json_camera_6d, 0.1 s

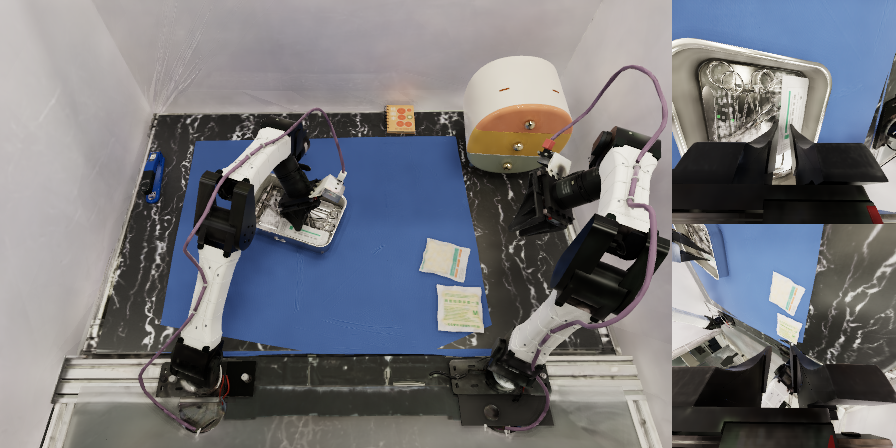R 377 4 879, -55 28 78, 83 28 49, 31. L -85 0 1055, 38 78 50, -22 60 -77, 15. Camera 944, -2 -50 -86
{"right": {"position": [0.377, 0.004, 0.879], "rotation": [0.083, -0.919, 0.386, 0.829, 0.279, 0.485], "gripper": 0.031}, "left": {"position": [-0.085, 0.000, 1.055], "rotation": [0.896, -0.183, -0.405, -0.225, 0.600, -0.768], "gripper": 0.015}}

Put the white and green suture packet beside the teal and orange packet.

{"right": {"position": [0.377, 0.004, 0.879], "rotation": [0.083, -0.919, 0.386, 0.829, 0.278, 0.485], "gripper": 0.030}, "left": {"position": [-0.088, -0.004, 1.043], "rotation": [0.895, -0.177, -0.409, -0.224, 0.615, -0.756], "gripper": 0.010}}
